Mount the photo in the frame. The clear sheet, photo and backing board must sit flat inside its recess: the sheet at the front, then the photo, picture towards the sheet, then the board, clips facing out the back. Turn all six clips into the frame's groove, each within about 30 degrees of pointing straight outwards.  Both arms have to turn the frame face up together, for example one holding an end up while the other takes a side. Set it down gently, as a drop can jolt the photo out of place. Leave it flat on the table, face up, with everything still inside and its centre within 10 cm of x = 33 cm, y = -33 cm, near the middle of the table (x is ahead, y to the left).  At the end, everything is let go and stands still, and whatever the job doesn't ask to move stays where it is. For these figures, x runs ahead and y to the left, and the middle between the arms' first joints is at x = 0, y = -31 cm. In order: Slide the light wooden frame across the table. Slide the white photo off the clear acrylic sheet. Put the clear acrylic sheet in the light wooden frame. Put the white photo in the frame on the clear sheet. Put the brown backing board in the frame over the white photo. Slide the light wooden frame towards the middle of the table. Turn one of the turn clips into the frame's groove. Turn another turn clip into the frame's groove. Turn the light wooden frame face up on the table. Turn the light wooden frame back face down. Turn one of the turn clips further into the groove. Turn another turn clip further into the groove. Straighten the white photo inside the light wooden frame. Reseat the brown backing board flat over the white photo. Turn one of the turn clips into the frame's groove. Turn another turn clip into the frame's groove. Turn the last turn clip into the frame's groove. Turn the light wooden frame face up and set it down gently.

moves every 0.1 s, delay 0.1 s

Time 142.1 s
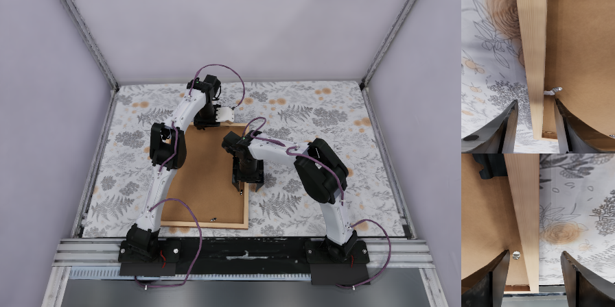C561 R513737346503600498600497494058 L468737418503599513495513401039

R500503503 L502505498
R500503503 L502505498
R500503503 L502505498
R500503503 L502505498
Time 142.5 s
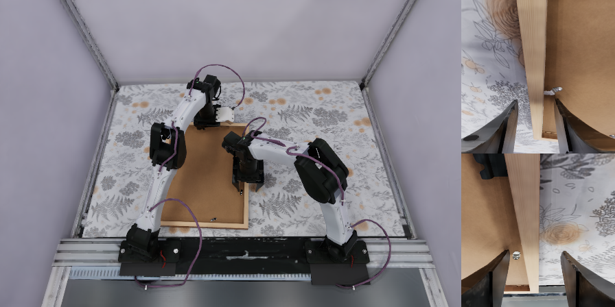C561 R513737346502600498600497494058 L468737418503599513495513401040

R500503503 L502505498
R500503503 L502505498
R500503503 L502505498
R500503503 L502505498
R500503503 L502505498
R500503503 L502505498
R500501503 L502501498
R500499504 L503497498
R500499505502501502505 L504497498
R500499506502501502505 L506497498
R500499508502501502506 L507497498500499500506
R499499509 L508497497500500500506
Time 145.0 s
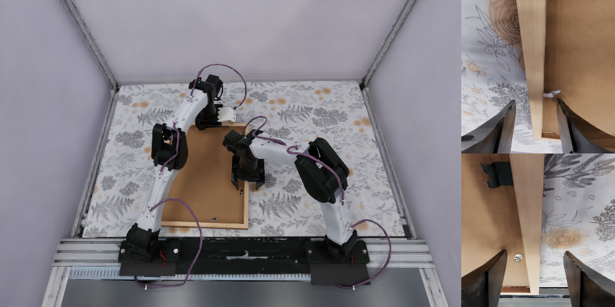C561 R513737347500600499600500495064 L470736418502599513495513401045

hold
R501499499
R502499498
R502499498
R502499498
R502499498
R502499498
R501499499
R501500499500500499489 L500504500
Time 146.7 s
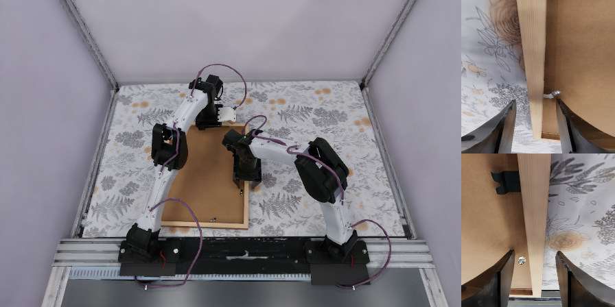C561 R512737349499600501600501494042 L470737418502599512495512401038

R504503495498500499492 L501504502501500500492
R505503494498500498487 L502504502501500499488
R506503493498500498492 L502503503501500499493
R506503491498499498488 L502503503501500499489
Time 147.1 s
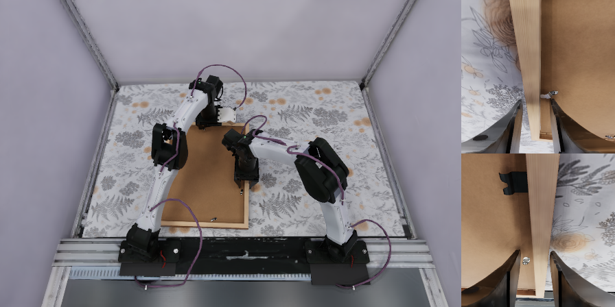C561 R511737349498600502600502494030 L470737417502599512495512401026

R507503491498499497491 L503503504501500499492
R507503491498500497481 L503503504501500499484
R508503491498499497482 L502503504501501500485
R507503491498499497482 L502503504501501500485
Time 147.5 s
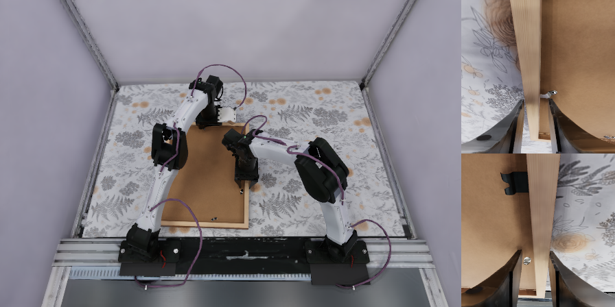C561 R511737349498600502600502493029 L470737417502599512496512401025

R507503491498499497490 L502503504
R507503491498499497490 L502503504
R507503492498499497490 L501503504
R507503492498499497490 L501503504
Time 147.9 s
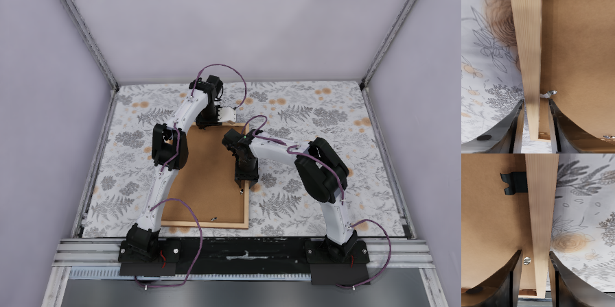C561 R511737349498600502600502493029 L470737417502599511497511401025

R507503491498499497490 L501503504
R507503491498499497490 L501503504
R507503491498499497490 L501503504
R507503491498499497490 L501502504
R507503492498499498490 L501503504
R507503491498499498490 L502502504
R507503491498499497490 L502502504
R507503491498499497490 L501502504
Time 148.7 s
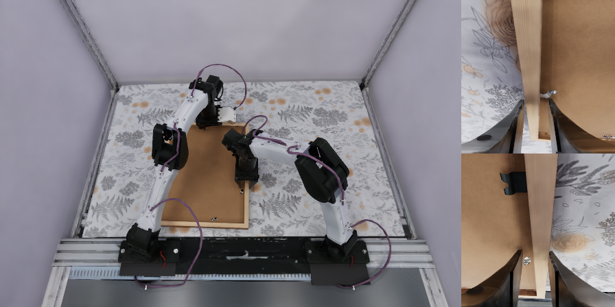C561 R511737349498600502600502493029 L470737417502599511497511401025

R507503491498499497490 L501503504
R507503491498499497490 L501502504
R507503491497499497490 L501503504
R505500493497498497519 L501503504
R503498496498498497519 L501503504
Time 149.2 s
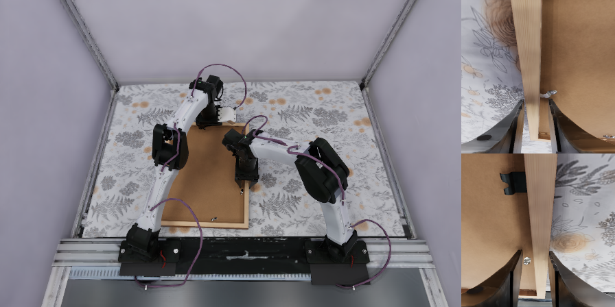C561 R511737349498600502600502493029 L470737417502599511497511401025

R504498494498499497527 L501503504
R500498493498499499512 L501503503
R498499493498499500508 L501503503
R496500494 L501503503
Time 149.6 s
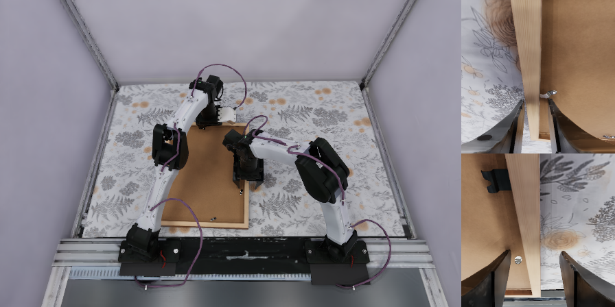C561 R513737348502600501600498492055 L470737417502599511496511401025

R496500494 L501503503
R496500494 L501503503
R496500494 L501503503
R496500494 L501503503
R496500494 L501503503
R496500495 L501502503
R497500495 L501503503
R497500496 L501502503
R498500497 L501503503
L501503503
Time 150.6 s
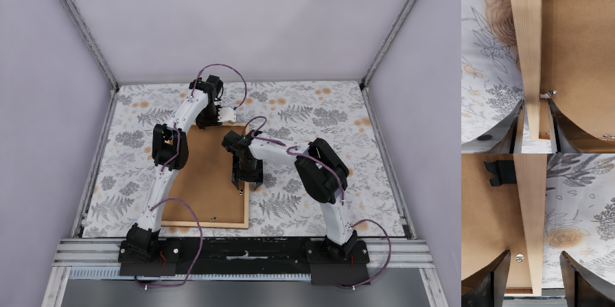C561 R512737347501600500600499494056 L470737417502599511496511401025

L501503503
L501503503
L501503503
R501499502 L501503503
L500503503
L501503503
R501500502 L500502503
L501503503
L500503503
L501502502
R501500502 L501503502
R501500504 L501502502
R501500504 L501502502
R500500503 L500502502
R500500502500499500486 L501503502
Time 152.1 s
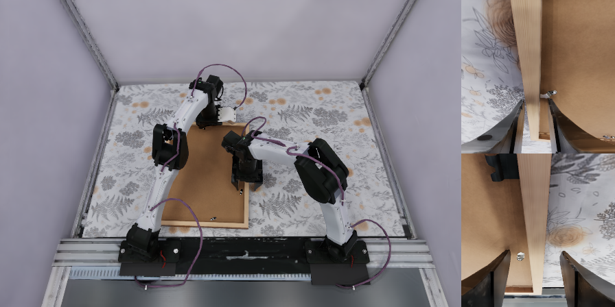C561 R512737347501600500600499494056 L470737418502599512496512401025

R500500502500499500486 L500502502
R500500502501500500489 L501503502
R500500503 L500502502
R501500503 L501502502
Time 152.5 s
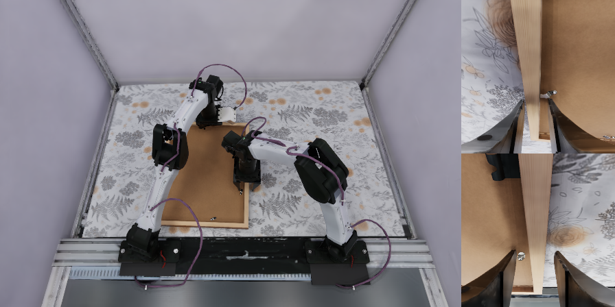C561 R512737346500600499600500494043 L470737418502599512496512401025

R500500503 L501502502
R500500503 L501502502
R500500503501500500490 L500502502
R500500503501500500490 L500502502
R501500502501500500492 L500503502
R503500501 L500502501
R503500500 L500502501
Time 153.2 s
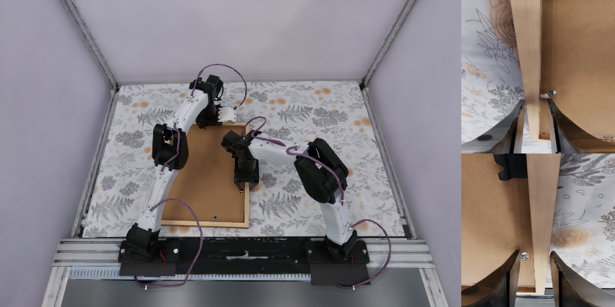C561 R511737347499600500600501494033 L470737418502599512496512401025

R503500500 L500502500
R503500500500499499477 L500502500
R503500500500499499477 L500502500
R503500499500499498482 L500503500
R503500499500499499482 L500502500
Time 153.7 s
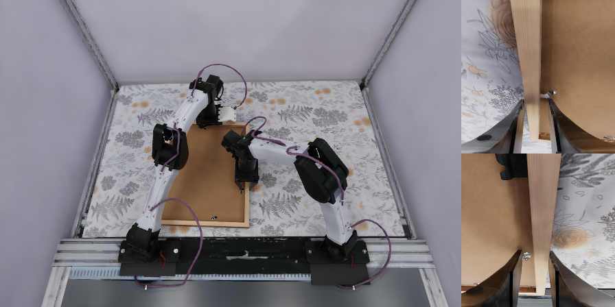C561 R511737347499600500600501494029 L470737418503599513496513401025

R503500499500499499483 L500502500
R503500499 L499502500
R502500499 L500502500
R502500499 L500502500
R502500499 L500502500
R502500499 L499502500
R502500499 L499502500
R502500499 L500502500
R502500499 L500502500
R502500499 L500502500
R502500499 L500502500
R502500499 L500502500
R502500499 L499502500
R502500499 L499502500
R502500499 L499502500
R502500499 L500502500
R502498499500500499519 L500498500500501500514
R502497499500500499519 L499493500500500500511
R502497499500500499527 L499493500500500500518
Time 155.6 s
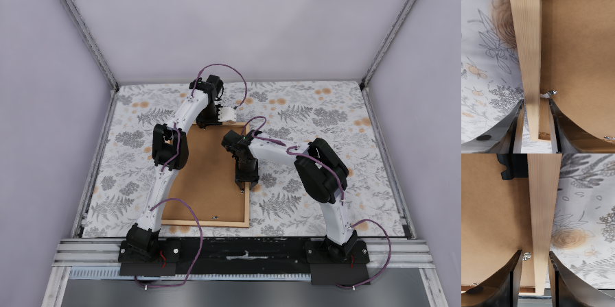C561 R513737347502600500600498496045 L470737419503599515496515401036

R495498499499502502512 L499495495498500500508
R493498500499503503508 L500495494498500500506
R490498500499504504500 L499496492497499500500
R490498500499504504500 L499496492497499500500
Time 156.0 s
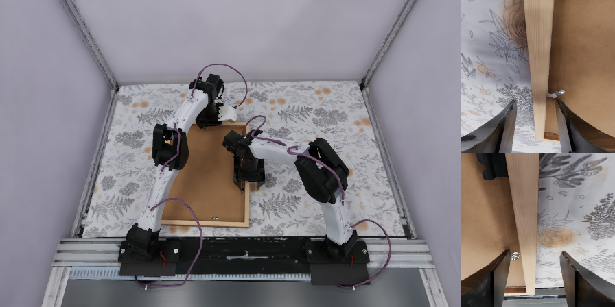C561 R514737347504600500600496497056 L470737420503599516495516401043

R490498500499504504500 L498496492497499500500
R490498500500503504500 L499496492497499500500
R490496501500503504500 L499488492497499500500
R491494501500502504500 L499480492497499500500
R491494502500502504500 L502479491496514502506
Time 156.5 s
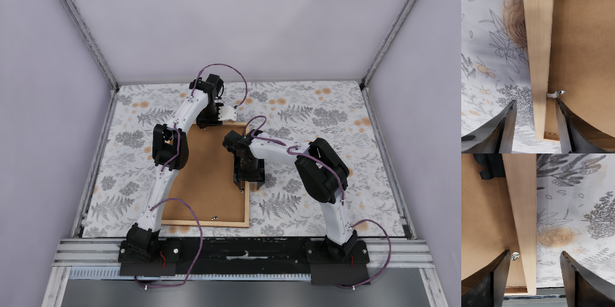C561 R514737347504600500600496495056 L471737420503599515495515401043

R491494504500501504500 L505479490497529505506
R492495505500501505500 L507481489497542507507
R492495506500501505500 L508481487497549509500
R491495505500500505500 L507477491499538506500
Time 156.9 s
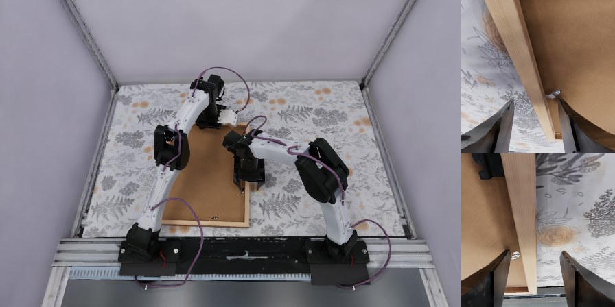C561 R514737347504600500600496494056 L473737419503599510466510406051

R491495505500500504500 L503477493500525504500
R491497505501500504500 L501483496501513502500
R491500505501500504500 L499489496501507501500
R491501505501500504500 L498493496502504501500
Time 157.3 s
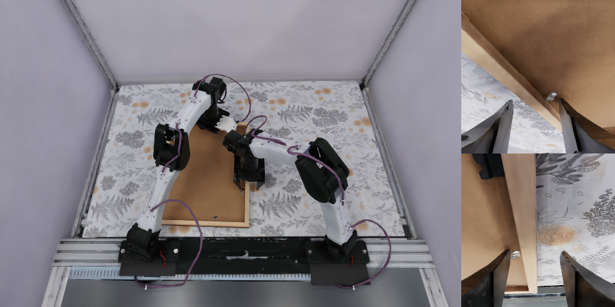C561 R514737347504600499600496494056 L474737418502600509448509415051

R491502505501500504500 L498496496
R491503504501500504500 L498500497
R491504505501500504500 L498504497
R491503505501500504500 L498504497
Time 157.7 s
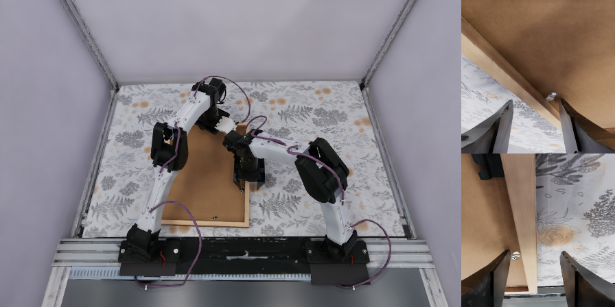C561 R514737347504600499600496494056 L474737418503599510447510416051

R491503505501500504500 L498504497
R491503504501500504500 L498504497
R491503504501500504500 L498504497
R491503504501500504500 L498504497
R492503504501500504500 L498504497
R493502503500500504500 L498504497
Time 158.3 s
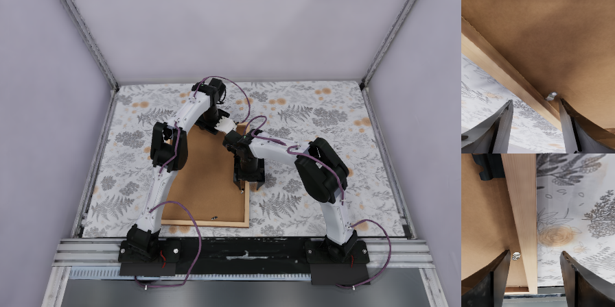C561 R514737347503600499600497494056 L474737418503599511447511416051

R494502503 L498504497
R497502502 L498504497
R498501501 L498504497
R499501501 L498504497
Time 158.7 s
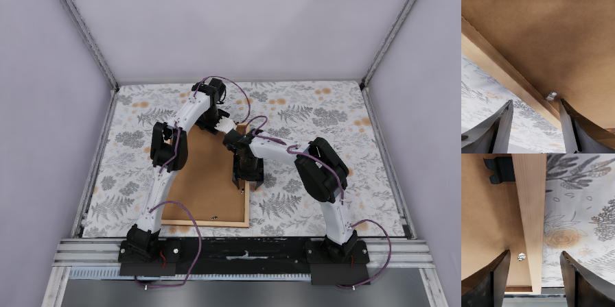C561 R513737348500600499600499494056 L474737418503599511447511416051

L498504497
L498504497
L498504497
R501500502 L498504497
R501500504 L498504497
R501500504 L498504497
R500500503 L498504497
R500500503 L498504497
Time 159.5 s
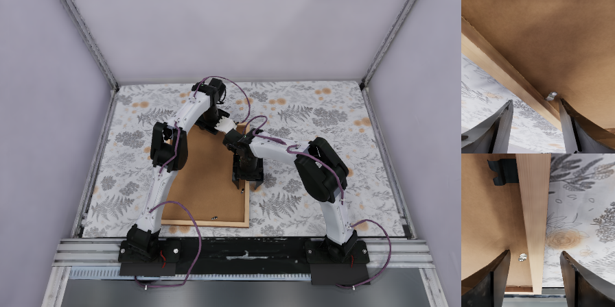C561 R512737348500600499600500494056 L474737418503599511447511416051

R500500503 L498504497
R500500502501500499460 L498504497499500502460
R501500502501500499460 L498504497499500502460
R503499501501500498461 L498504497499500501464
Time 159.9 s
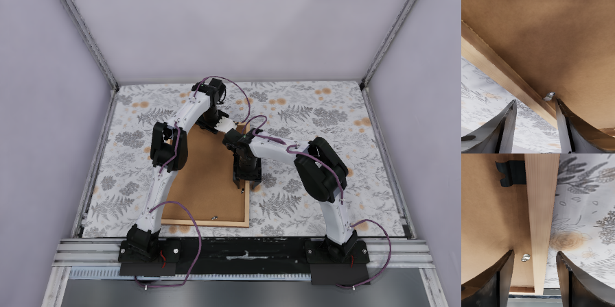C561 R511737349498600500600502494027 L474737418503599511449511415038

R506500498500500497482 L498504496498503502470
R505500498500499497482 L498504496498504502470
R505500499500499497482 L498504496498504502470
R504500500 L498504496498504502490
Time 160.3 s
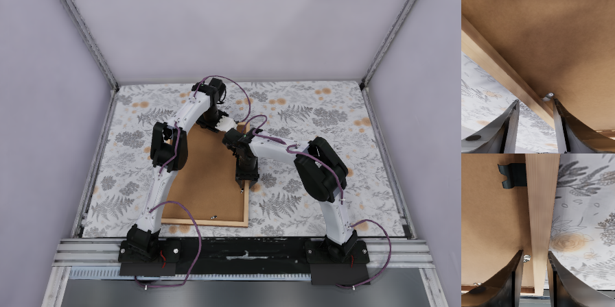C561 R511737349498600500600502493026 L474737418503599511450512414037

R505500500 L498504496498504502490
R505500500 L498504496498504502490
R504500500 L498504496498504502490
R504500500 L498504496498504502490
R504500500 L498504496498504502490
R504500500 L498504496498504502490
R504500500 L498504496498504502490
R504500500 L498504496498504502490
R504500500 L498504496498504502490
R504500500 L498504496498505502490
R504500500 L498504496498505502490
R503500499 L498504496498505502490
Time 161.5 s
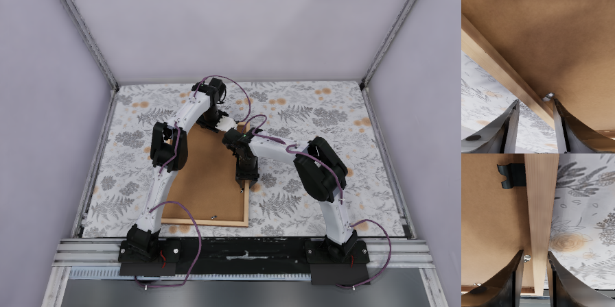C561 R511737349499600500600501493025 L474737418504599512450512414037

R503500499 L497504496498505503490
R503500499 L498504496498505503490
R504500498500500501490 L497503496496505504490
R504499496500500504490 L497501495495505505490
R504499494500500506490 L497500495494505505490
R504499493500500508490 L497499495493505506490
R503499493499500507490 L496499495495505505490
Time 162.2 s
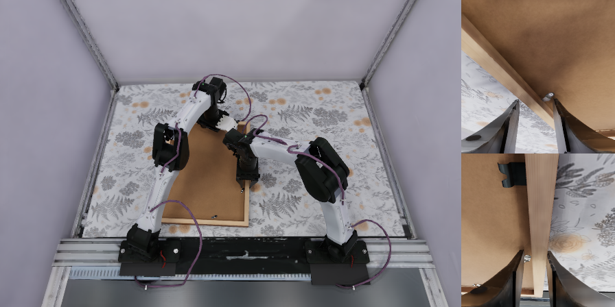C561 R512737349497600503600503494025 L475737418503600509450509414037

R502499492497499506490 L495499494496504505490
R501499491496499505490 L493500493497504505490
R501499491496499505490 L492500493497504505490
R501499491496499505490 L492500493497504505490
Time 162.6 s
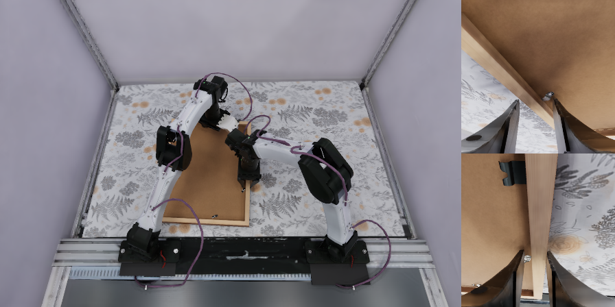C561 R512737350496600504600504494024 L475737419503600508450509414036

R501499491496499504490 L492500493497504505490
R501499491496499504490 L493500494497504505490
R501499491495499504490 L493500494497504505490
R501499491495499504490 L493500494497504505490
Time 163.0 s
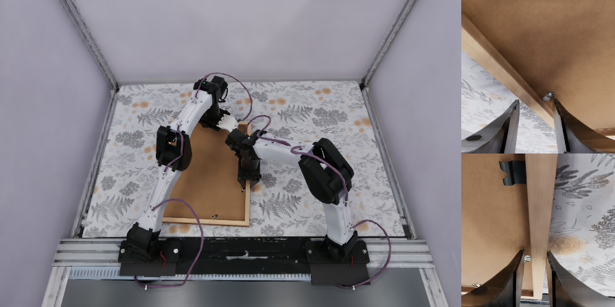C561 R512737350496600504600505494024 L475737419503600508450509414036

R501499491495499504490 L493500494497504505490
R501499491496499503490 L494500494497504504490
R500499491496499503490 L494500494497504504490
R501500491496499502490 L494500494497504504490
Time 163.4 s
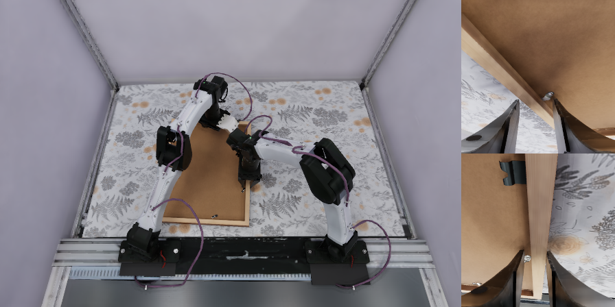C561 R512737350494600504600506494024 L475737419503600508450509414036

R501499491496499502490 L494500495497503504490
R501500491496499502490 L494500495498503504490
R501500491496499502490 L494500495498503503490
R501500491496499501490 L495501495498502503490
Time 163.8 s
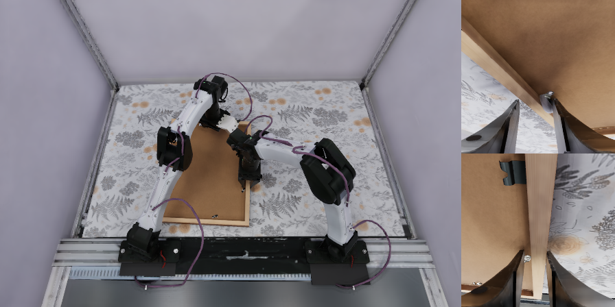C561 R512737350493600504600507494024 L475737418502600508447508415037

R501500492496499501490 L495501495498501502490
R500500492496500501490 L498503494497495499467
R500499493496500501490 L499504493497492497474
R500499493496501501490 L499504494497493497474
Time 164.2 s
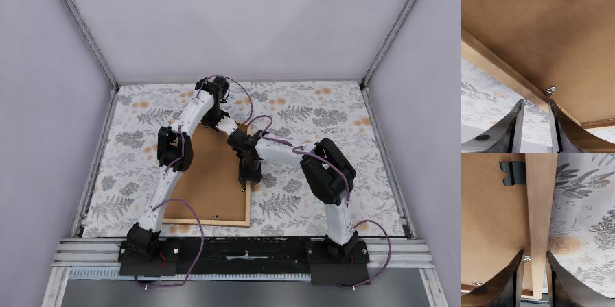C561 R513737349493600504600507495024 L475736419498600509441506420027

R500499493496500501490 L498504494497493497474
R499499493496501501490 L498504494497492497490
R499499493496501501490 L499504494497492497490
R500500493497501501490 L499504494497493497490
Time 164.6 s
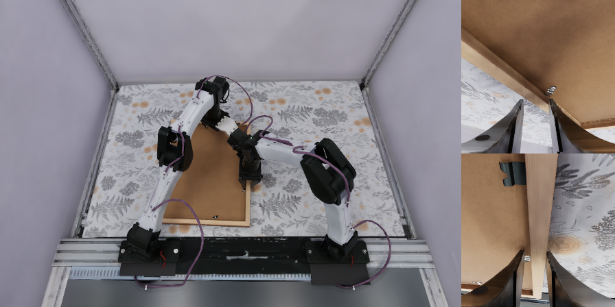C561 R513737349493600503600507495024 L475736419498600509441506420027

R500500493497501500490 L499504494497493497490
R500500494 L499504494497493497490
R500500494 L499504494497492497490
R501500495 L499504494497493497490
